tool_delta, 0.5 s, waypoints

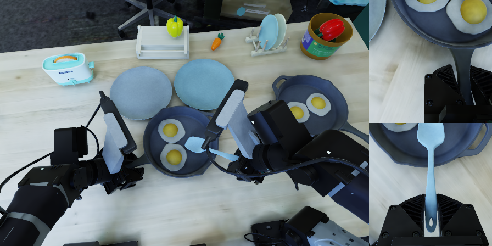R 124 559 152, -33 92 22, 50 -3 86, 17. L -128 619 152, 53 78 32, 51 0 -86, 21. Camera 655, 0 91 41, 100 0 0

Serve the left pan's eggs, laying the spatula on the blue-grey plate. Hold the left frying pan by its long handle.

R490499510501499501483 L492509512496504498479
